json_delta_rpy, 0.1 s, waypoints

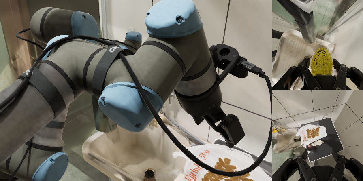R 370 -282 771, 49 1 -87, 1 -100 0, 87. L 629 478 395, -4 6 -100, 80 60 0, 82. Camera -40 -605 1163, 47 72 -51, 84 -54 0

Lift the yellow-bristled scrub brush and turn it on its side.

{"left": {"rotation": {"roll": 0.0, "pitch": 0.1, "yaw": 0.0}, "grip": 0.53}}
